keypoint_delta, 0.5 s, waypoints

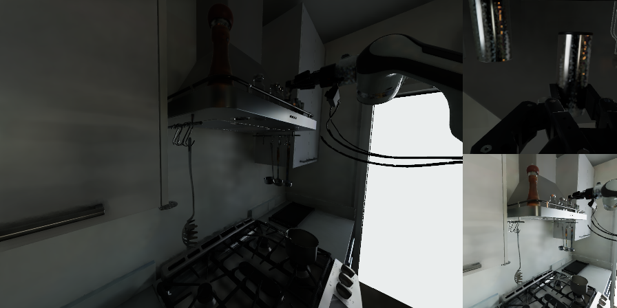R 247 -246 647, -77 1 63, -63 -1 -77, 32. Camera 677, 0 9 100, 100 -2 0

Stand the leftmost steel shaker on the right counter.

R568521451480504475519505523
